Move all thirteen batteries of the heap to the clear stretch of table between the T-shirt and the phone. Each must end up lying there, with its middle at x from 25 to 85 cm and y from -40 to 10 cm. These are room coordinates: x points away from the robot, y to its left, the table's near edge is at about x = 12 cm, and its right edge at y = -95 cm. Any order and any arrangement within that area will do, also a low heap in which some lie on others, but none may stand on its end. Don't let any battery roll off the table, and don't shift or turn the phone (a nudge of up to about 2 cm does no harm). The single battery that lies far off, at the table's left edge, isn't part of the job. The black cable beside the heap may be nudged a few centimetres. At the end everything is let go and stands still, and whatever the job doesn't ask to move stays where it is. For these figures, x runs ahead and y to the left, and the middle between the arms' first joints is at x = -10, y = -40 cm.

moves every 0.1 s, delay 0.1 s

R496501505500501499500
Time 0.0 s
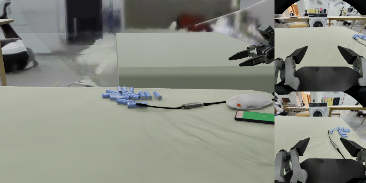C514 R568546528405530495494499600099e729520538 L561545422406525522522498598099e719523385

R491502509500501497500
R479503521500502494500e474514520
R470504530501504491500e461519527
R460505542502505489500
R453505546500505487500
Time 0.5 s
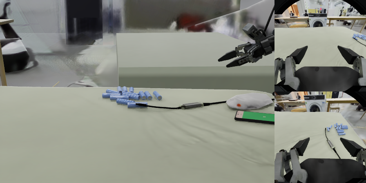C514 R559549537409542498498500600099e717524547 L561545422406525522522498598099e719523385

R449505553500507486500
R449505552500507486500e419453619
R450513557503506483500e414434612
R447514563502507481500e410430585
R447511567502507482500e415432556
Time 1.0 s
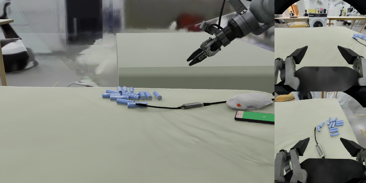C514 R535553559423564504508503600099e681515580 L561545422406525522522498598099e719523385

R450510561502507484500
R460511551501506486500
R465509544500505489500
R477506534501504492500
R486505524501503495500e475474501
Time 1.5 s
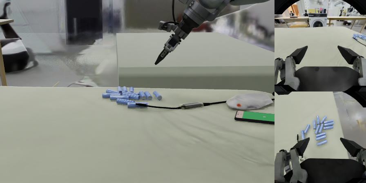C514 R514557583441580510517501598099e647488596 L561545422406525522522498598099e719523385

R494504509
R499502504
hold
hold
hold
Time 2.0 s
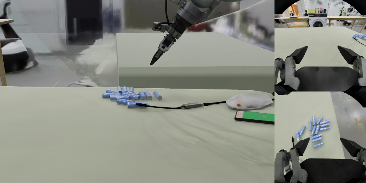C514 R511558587444582511519499598099e641482596 L561545422406525522522498598099e719523385

R496504497500501499461
R492508494500502499461
R483519486499505497471
R477527482499508496490e461506477
R473531478499508496500e456504471
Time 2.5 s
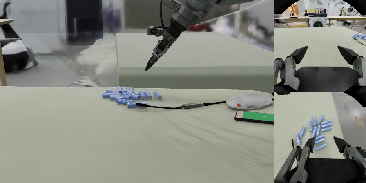C514 R506563582447584513524500597062e635485591 L561545422406525522522498598099e719523385

R474530484500508495500
R481522491500507496500
R488514496500505498500
R495507503500503499500e490494494
R499503502e495492500
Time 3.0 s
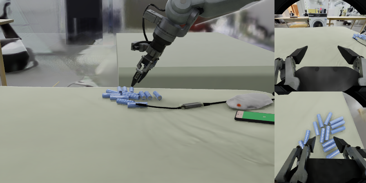C514 R497574575453587517534500594062e619488579 L561545422406525522522498598099e719523385

R500499503
R501500503
R500500502
hold
hold
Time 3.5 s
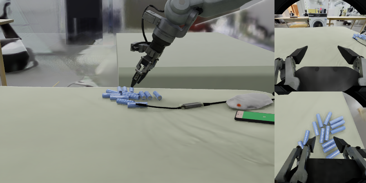C514 R496575575454587518535499594062e618486579 L561545422406525522522498598099e719523385

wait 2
R499507500500500500490
R498515501500500500490
R499522502500500499493
R500526503e492501491
R499521503e492499493
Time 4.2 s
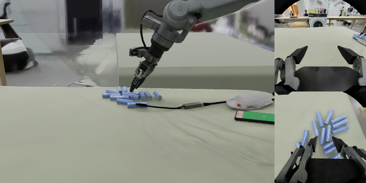C514 R495580575453587517535500594052e616488576 L561545422406525522522498598099e719523385

R499515504
R499507502501500500476
R500503501501500500476
R501501500500500500484
R501501499500500500492
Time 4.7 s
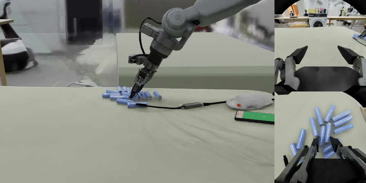C514 R495585576454587518535499594037e614488574 L561545422406525522522498598099e719523385

R501502500500500500492
R501502500500500500493
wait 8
R501495500500500500504
R501489500
R500478496
R497468491500498501500
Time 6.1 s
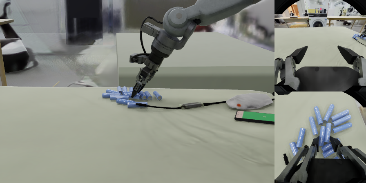C514 R496584576454587518535499594037e615487575 L561545422406525522522498598099e719523385

R496469475499495501500e499482509
R498475462499494501500e497483505
R500486445501490501500
R501493433500488501500
R502497424500487500500
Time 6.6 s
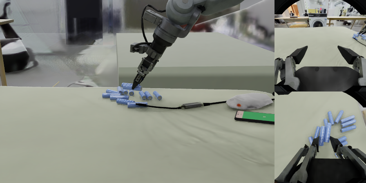C514 R496574559452587513525499597037e614482577 L561545422406525522522498598099e719523385

R502497423500487500500
R503498424500487500500
R503497425500487501500
R503497425500487501500
R503497425500488500500e480496474
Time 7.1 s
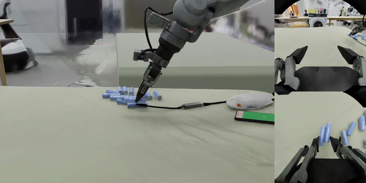C514 R498574521451587502503499600037e608484569 L561545422406525522522498598099e719523385

R502497426500488500500e478494470
R500496428500488501500
R501502431500488501500
R502506432500488501500
R501512445500491500500
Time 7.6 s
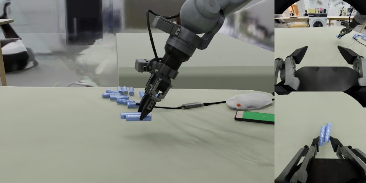C514 R500575483451587491480500598037e599485553 L561545422406525522522498598099e719523385

R501517457501493500500e488498467
R499519478501496500500e491496476
R497516490
R495511501
R497508501
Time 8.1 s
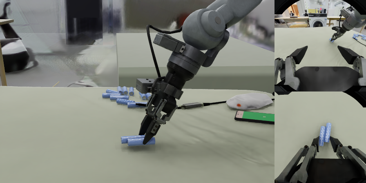C514 R501583466453587486471500596037e595485540 L561545422406525522522498598099e719523385

R498503500500500501514
R498499500500500501512e497494498
R499498499500500500509e497493498
R498497499
R498497498
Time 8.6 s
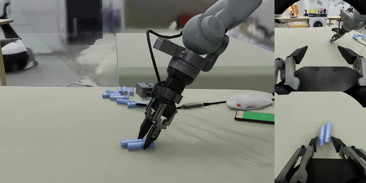C514 R501585467452587486472499596047e594485539 L561545422406525522522498598099e719523385

R498498500
R498498500
R499498500
hold
hold
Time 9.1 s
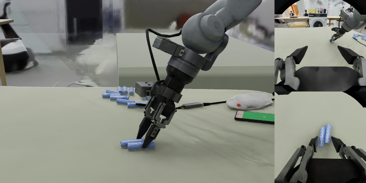C514 R501585467452587486472499596048e594485539 L561545422406525522522498598099e719523385

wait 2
R500495500
R500489500
R499480509500500500494
R499474517500501500494
R499476534500502501488e503478531
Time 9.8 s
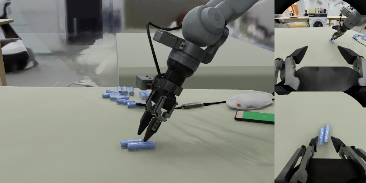C514 R501579469453587487472499596045e594482543 L561545422406525522522498598099e719523385

R502480544500502501488e507477537
R503490560501503500491
R503497565500503500500
R504501568500503500500
R504501569500504500500
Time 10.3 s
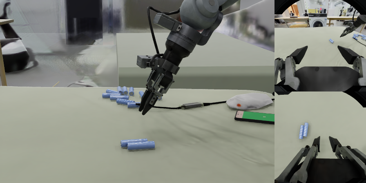C514 R502573495452587489476499597032e600474561 L561545422406525522522498598099e719523385

R503500568500504500500
R503501568500503500500
R503502569501503500500
R503503570501504500500
R502503561500504500500
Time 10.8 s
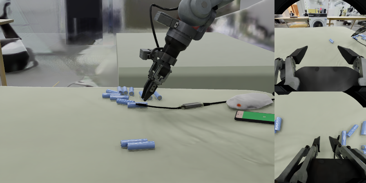C514 R503574530451587491482500598032e611470578 L561545422406525522522498598099e719523385

R501503554500504500500
R501502536e506490507
R500501524e501489503
R500500511
R500501506
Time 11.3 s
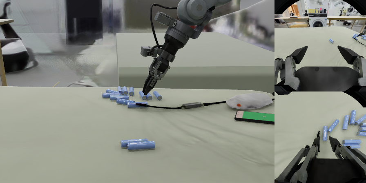C514 R504575549451587493485500599032e616466583 L561545422406525522522498598099e719523385

R500500502
hold
hold
R499500502
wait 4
R499508499501503500500
R498515499501505500500
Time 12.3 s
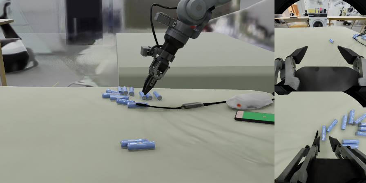C514 R504575550451587494487499599032e615466583 L561545422406525522522498598099e719523385

R499522496500503500500
R498524499
R498520501
R499515501
R499508500500501500479
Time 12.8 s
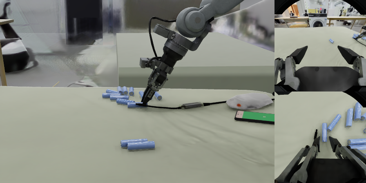C514 R503584549450587496491499600032e613471580 L561545422406525522522498598099e719523385

R500504500500501500479e496497497
R500501499500500500486e496495498
R500500500501499500494
R500500500500500500494
R500500499500500500494
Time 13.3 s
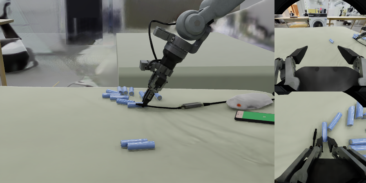C514 R503586549450587496491499600018e612471579 L561545422406525522522498598099e719523385

R500500500500500500504
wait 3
R500493499
R500487499
R500477497
R501471494
R503472479
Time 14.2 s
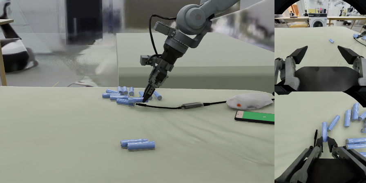C514 R503580549451587497492499600018e612468580 L561545422406525522522498598099e719523385

R507477466
R513489448
R515496439e489500489
R518499431499497500500
R520500432500497499500
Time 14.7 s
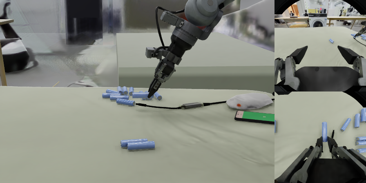C514 R508573528450587497492499600018e610466578 L561545422406525522522498598099e719523385

R519500433
R518500430
R519500432499498500500e486521475
R519500433e488524473
R518506434
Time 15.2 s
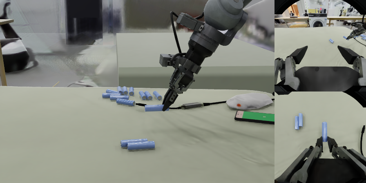C514 R517573495450587497490498599018e602472566 L561545422406525522522498598099e719523385

R517510435
R514516449500499500500
R511519461e496526473
R506520479e501524483
R504521488
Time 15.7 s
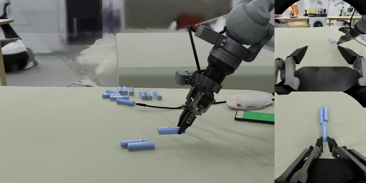C514 R524580469450587495488499599018e597482550 L561545422406525522522498598099e719523385

R499515498
R499511500
R499506501500500500514
R500502500500499500512
R500500500500499500509
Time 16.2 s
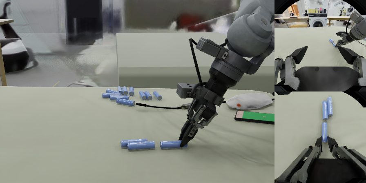C514 R525585467451587495489499599024e597486547 L561545422406525522522498598099e719523385

hold
hold
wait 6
R500494500
R500488500
R498479508499504500540
